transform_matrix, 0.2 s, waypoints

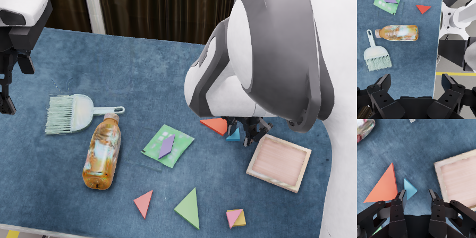R 480 -131 31, -1 0 -100, -56 -83 1, 37. L 321 254 296, -4 -2 -100, -100 -5 4, 85. Camera -90 -79 820, 60 10 -80, 16 -99 0
right matrix: 0.828 -0.561 -0.010 0.480 -0.561 -0.828 -0.002 -0.131 -0.008 0.007 -1.000 0.031; gripper: 0.037
left matrix: 0.047 -0.998 -0.041 0.321 -0.999 -0.046 -0.023 0.254 0.021 0.042 -0.999 0.296; gripper: 0.085

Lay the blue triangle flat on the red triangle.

right matrix: 0.819 -0.573 -0.005 0.488 -0.573 -0.819 0.004 -0.126 -0.006 -0.001 -1.000 0.028
